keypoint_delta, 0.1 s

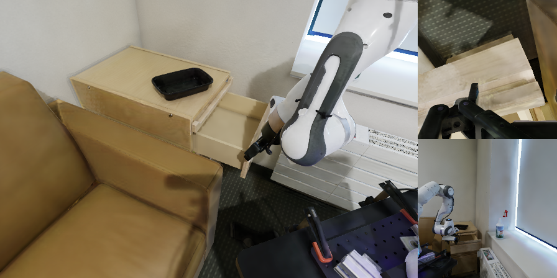R 187 554 511, -23 95 22, -73 -2 -68, 89. Camera 483, 4 70 72, 100 -5 0

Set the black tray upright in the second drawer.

R499433500516509475489494512
